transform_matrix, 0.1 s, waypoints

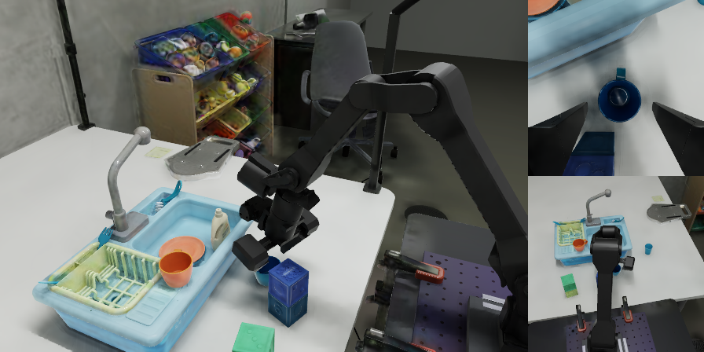R 428 -106 64, 27 -10 -96, -38 -92 -1, 77. Camera 174 500 637, 35 -79 -50, -92 -40 0
matrix: 0.885 -0.381 0.267 0.428 -0.367 -0.924 -0.104 -0.106 0.287 -0.006 -0.958 0.064; gripper: 0.077

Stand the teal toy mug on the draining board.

matrix: 0.883 -0.386 0.267 0.433 -0.371 -0.922 -0.108 -0.107 0.288 -0.004 -0.958 0.035
